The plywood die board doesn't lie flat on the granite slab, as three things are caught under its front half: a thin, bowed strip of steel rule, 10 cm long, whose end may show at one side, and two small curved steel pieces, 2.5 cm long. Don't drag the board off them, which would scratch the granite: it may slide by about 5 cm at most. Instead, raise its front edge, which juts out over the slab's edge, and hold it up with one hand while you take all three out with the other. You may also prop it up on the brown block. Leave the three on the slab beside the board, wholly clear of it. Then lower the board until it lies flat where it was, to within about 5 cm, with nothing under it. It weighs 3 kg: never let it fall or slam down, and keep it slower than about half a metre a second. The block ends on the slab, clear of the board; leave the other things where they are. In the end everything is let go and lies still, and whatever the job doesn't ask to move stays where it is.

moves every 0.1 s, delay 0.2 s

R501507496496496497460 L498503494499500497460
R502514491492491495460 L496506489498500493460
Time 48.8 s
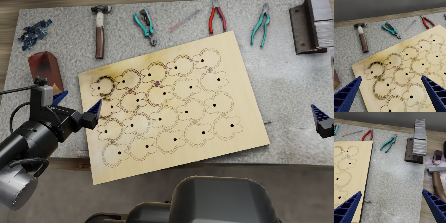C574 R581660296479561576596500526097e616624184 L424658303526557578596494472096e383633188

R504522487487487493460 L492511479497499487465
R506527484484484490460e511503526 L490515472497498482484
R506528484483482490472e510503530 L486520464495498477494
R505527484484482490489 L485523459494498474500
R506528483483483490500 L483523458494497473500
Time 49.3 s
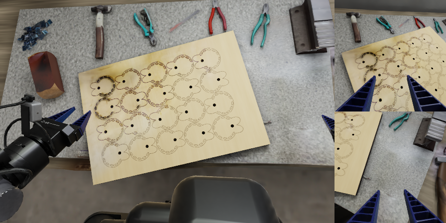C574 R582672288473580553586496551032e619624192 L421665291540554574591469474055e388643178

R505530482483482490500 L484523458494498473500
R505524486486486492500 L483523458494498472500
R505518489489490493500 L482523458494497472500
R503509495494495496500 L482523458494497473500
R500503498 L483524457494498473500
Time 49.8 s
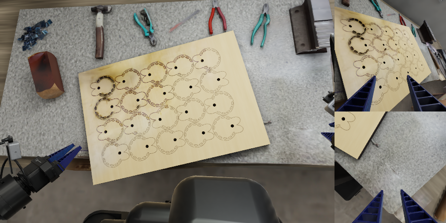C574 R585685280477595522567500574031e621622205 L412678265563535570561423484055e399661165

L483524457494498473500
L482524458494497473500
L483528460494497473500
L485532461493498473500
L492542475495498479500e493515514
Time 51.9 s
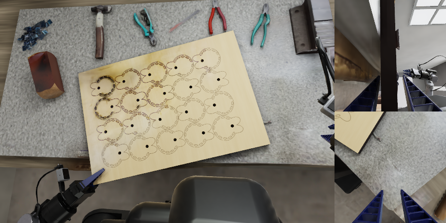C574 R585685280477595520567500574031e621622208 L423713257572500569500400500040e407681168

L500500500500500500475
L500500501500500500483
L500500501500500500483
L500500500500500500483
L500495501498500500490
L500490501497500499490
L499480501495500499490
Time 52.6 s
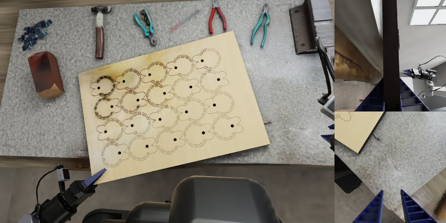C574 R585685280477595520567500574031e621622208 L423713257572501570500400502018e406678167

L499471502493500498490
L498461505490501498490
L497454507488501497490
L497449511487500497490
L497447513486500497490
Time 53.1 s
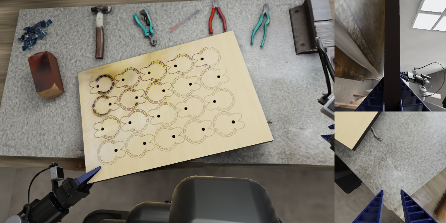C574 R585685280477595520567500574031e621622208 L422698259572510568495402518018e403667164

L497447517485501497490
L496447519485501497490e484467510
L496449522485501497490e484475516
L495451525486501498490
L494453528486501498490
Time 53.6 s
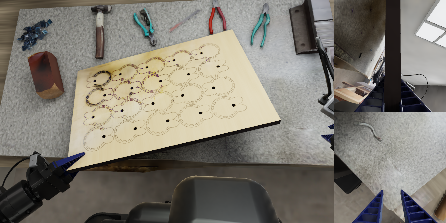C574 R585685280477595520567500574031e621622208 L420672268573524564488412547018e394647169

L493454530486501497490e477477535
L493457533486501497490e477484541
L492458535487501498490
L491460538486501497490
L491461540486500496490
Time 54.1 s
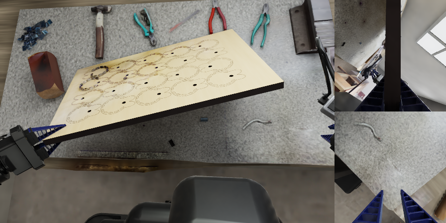C574 R585685280477595520567500574031e621622208 L416648286576539553484432572019e384633191

L491466540487500497490e490486562
L491469540487500497490e496489566
L492475535490500497490
L493480530492500497490
L495485522494500498490
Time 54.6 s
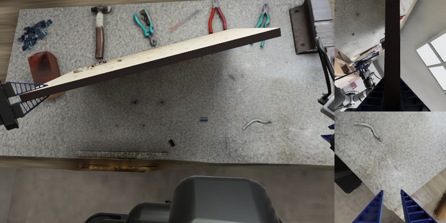C574 R585685280477595520567500574031e621622208 L412635304578546543481452585019e380625217

L497489516496500498490
L499493508
L500495502
L501496499
L501496499
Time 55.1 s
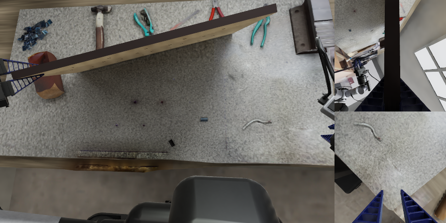C574 R585685280477595520567500574031e621622208 L410632311578548540480458589018e383622232

L501496499
L501497499
L501497500
L501497500
L501497500
L502497500
L502498500
L501498500
hold
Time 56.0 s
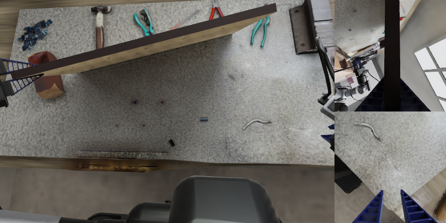C574 R585685280477595520567500574031e621621209 L410631311579547540480458589018e383622232

hold
R495504503500498500500
R489508505500496500500
R479515508500492499500
R472519511500490499500
R463525514499487499500
R458529516499486499500
R456532516498485499500
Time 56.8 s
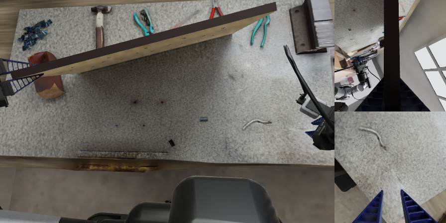C574 R573694286476596517555499584031e619622220 L410631311579547540480458589018e383622232

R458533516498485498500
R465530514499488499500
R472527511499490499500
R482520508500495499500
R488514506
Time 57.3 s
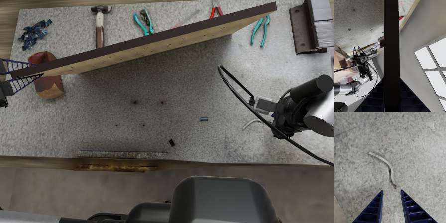C574 R553710293476597508533500595031e613624242 L410631311579547540480458589018e384622232

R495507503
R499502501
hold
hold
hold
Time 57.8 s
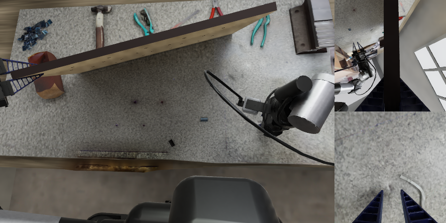C574 R550713294476597508531500595031e610626248 L410631311579547540480458589018e384622232

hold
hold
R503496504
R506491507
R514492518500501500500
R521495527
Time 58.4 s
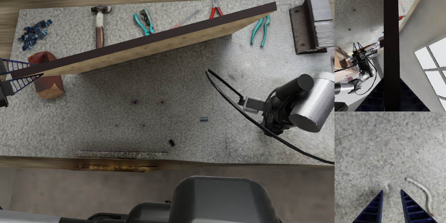C574 R551712296476597508532500595031e610626248 L410631311579547540480458589018e384622232

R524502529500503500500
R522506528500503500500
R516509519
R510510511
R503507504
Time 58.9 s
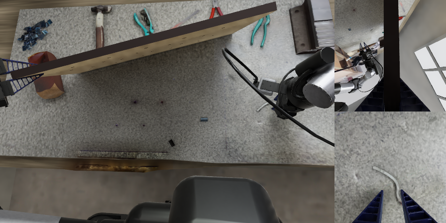C574 R562713309476597509535499594031e610628249 L410631311579547540480458589018e384622232

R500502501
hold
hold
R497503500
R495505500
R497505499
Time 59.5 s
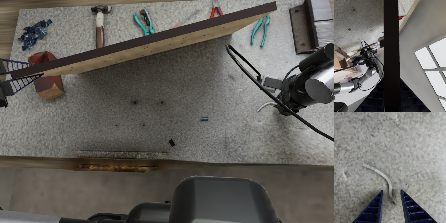C574 R563715310476597509535500594031e610629251 L410631311579547540480458589018e384622232

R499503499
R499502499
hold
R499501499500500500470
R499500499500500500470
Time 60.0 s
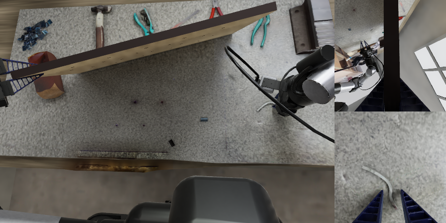C574 R562716310476597509535500594031e609629251 L410631311579547540480458589018e384622232

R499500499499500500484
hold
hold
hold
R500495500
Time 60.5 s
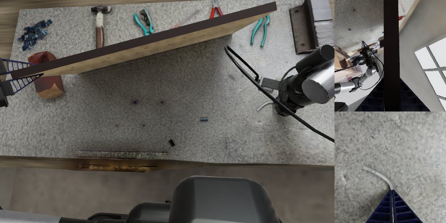C574 R562716310476597509535500594004e609629251 L410631311579547540480458589018e384622232

R500490500
R500484502
R501482502
R501488502
R501496502
hold
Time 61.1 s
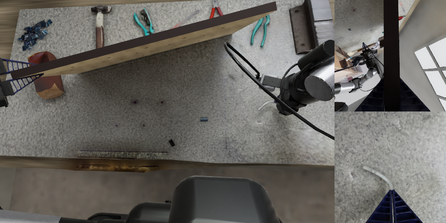C574 R562710310476597508535501594004e609628250 L410631311579547540480458589018e384622232

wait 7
R508499498
R515499495
R522506492
R524513491
R516516494
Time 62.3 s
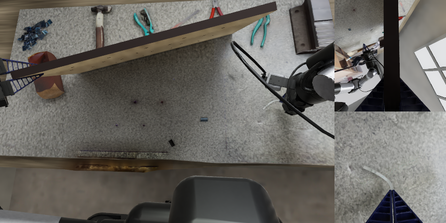C574 R569711308476597509535500594004e611627247 L410631311579547540480458589018e384622232

R505514497
R500509498500500500516
R499505498500500500517
R499502498500500500511
hold
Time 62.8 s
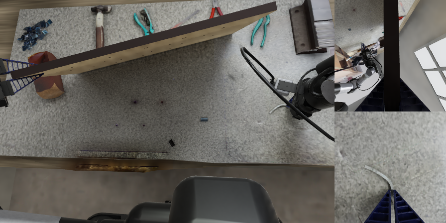C574 R572715307476597509535500594018e613628245 L410631311579547540480458589018e384622232

hold
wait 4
R499493500
R497484500
R481483498501509501500
R466487496502517502500
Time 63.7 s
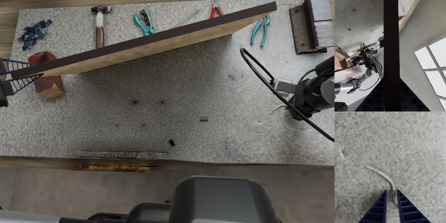C574 R572713306476597509536500593019e613628245 L410631311579547540480458589018e384622232

R452493492502520502520
R445497491502523501520
R441499489502523501510
R444499490503523502500
R465499493502513501500
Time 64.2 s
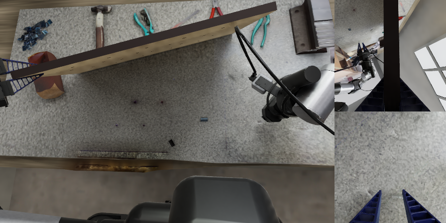C574 R549710304480596522573499569038e607624251 L410631311579547540480458589018e384622232

R464499492501513501500
R453499492502523501500
R442499488502523501500
R444499490502524501500
R451502493502520501500
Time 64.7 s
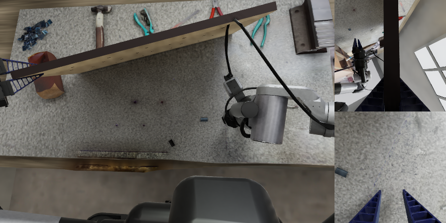C574 R524710299488594531594500535038e591622264 L410631311579547540480458589018e384622232

R458506495502515500500
R472510498502508500500
R484512499
R494508500
R498503500
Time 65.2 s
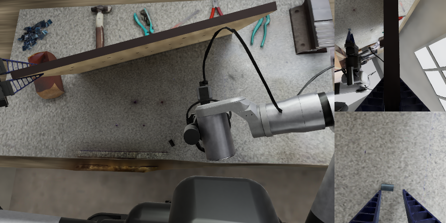C574 R506714297495593536599501512038e570622274 L410631311579547540480458589018e384622232

hold
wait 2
R498502500
R496505499
R497504499
R499503500
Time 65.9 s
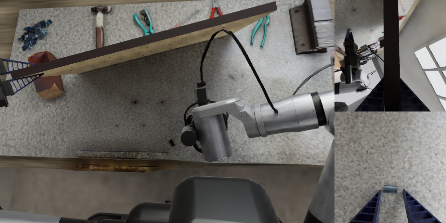C574 R505716297495593536599501512038e568623275 L410631311579547540480458589018e384622232

hold
hold
R500500500500500500462
R500500500500500500462
R500500500500500500478
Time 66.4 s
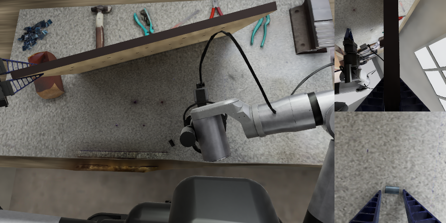C574 R505716297495593536599500512024e567624275 L410631311579547540480458589018e384622232

R500500500500500500478
R500500500500500500478
R500495500
R500490500
R500484501
R500482502
R500488502
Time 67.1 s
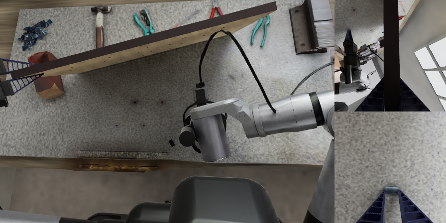C574 R505713296495594535599501512023e567623275 L410631311579547540480458589018e384622232

R500495502
R501498501
R501498501
R501498501
R501498501
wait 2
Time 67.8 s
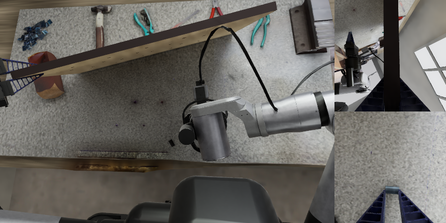C574 R505710297495593536599501512023e569621274 L410631311579547540480458589018e384622232

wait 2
R508500499
R516500499
R531501497
R543502495
R554502494
R559502493
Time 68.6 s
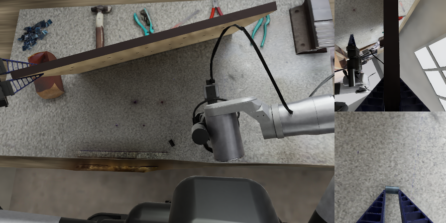C574 R517709297495593536599500512023e581620268 L410631311579547540480458589018e384622232

R562502493
R562503492
R561503493
R559502493
R545509494
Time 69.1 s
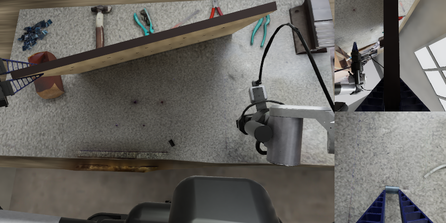C574 R552709294495593536599500513023e607621248 L410631311579547540480458589018e384622232

R533516495
R517517495
R506514497
R499509498499500500516
R499505498499500500516
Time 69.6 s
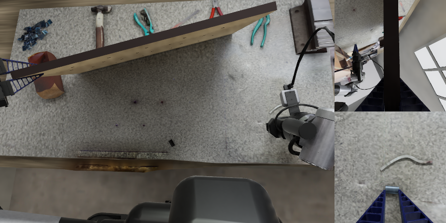C574 R564715293496593536599500512023e616623236 L410631311579547540480458589018e384622232

R499502499499500500513
hold
hold
hold
hold
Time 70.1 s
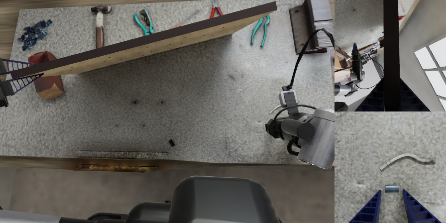C574 R564716292495593535599500512038e616623236 L410631311579547540480458589018e384622232

R499493499
R498485499500499500500
R487483500502490502500
R476486498503483503500
R465492494503478504500
R459497493502474505500
R456499491502473505500
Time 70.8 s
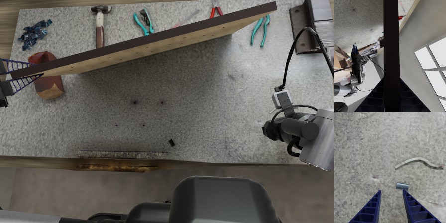C574 R555710291485592535594503534038e615622236 L410631311579547540480458589018e384622232

R457499492502474505500
R457500491502474505500
R458500493503475505500
R458499493502474505500
R458499493502474505500
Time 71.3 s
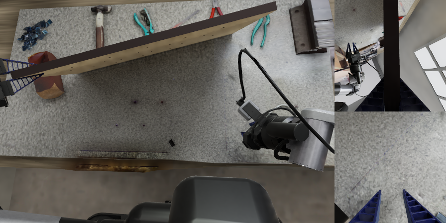C574 R530710286459588523561507579038e611623245 L410631311579547540480458589018e384622232

R458499494503475505500
R458499492502474504500
R458499493502474505500
R458499494502475505500
R458499494502475505500
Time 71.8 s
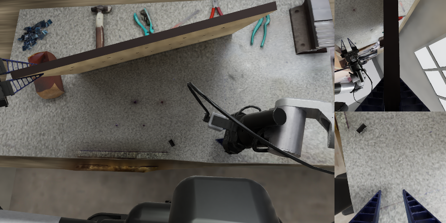C574 R510710282446584505519506598038e603627257 L410631311579547540480458589018e384622232

R458498494502475505500
R458499494502475504500
R458499494502475504500
R462503495501481504500
R465508496501487503500
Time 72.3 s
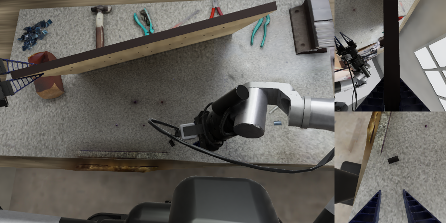C574 R488710278444580480470502595038e588635271 L410631311579547540480458589018e384622232

R476511497500494501500
R485512498e485502505
R494508500e493498502
R498502500
hold
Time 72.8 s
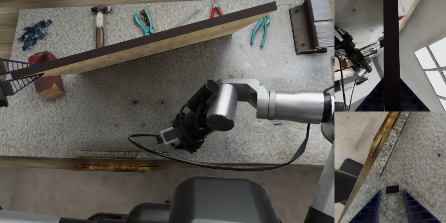C574 R477715277444579474459501591038e576640276 L410631311579547540480458589018e384622232

hold
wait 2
R499502500
R499505500
R500505500
R501503500
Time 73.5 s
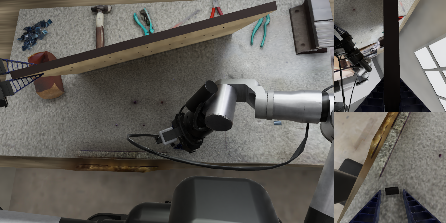C574 R477715277444579475459500591038e575639277 L410631311579547540480458589018e384622232

hold
hold
R500501500500500501462
R500501500500500501462
R501500500500500500477
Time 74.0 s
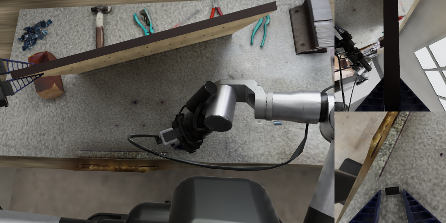C574 R476716277444579474459500591024e575640277 L410631311579547540480458589018e384622232

R501500500500500500479
R501500500500500500479
R500500500500500500479
R500495500
R500490500
R499485500
R499483500
R499489500
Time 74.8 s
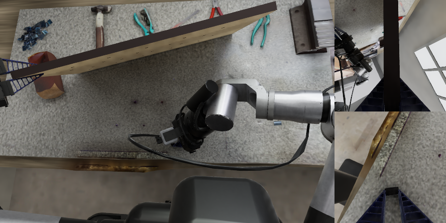C574 R477712277444579474459500591023e576639276 L410631311579547540480458589018e384622232

R499496501
hold
hold
R508499501500503500490
R517499501500505500490
R532500501500509500490
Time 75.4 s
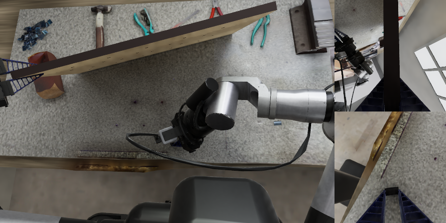C574 R479710277443579476462500592023e582636273 L410631311579547540480458589018e384622232

R544501500500513500490
R555501500500515500490
R561501499499516500490
R563501500499518500490
R563501499500518500490
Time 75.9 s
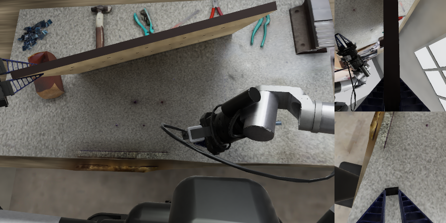C574 R503710279439579490484500599023e600632260 L410631311579547540480458589018e384622232

R563501499500518500490
R563501500499518500490
R562500501499518500490
R563500502500518500490
R562501502500516500490
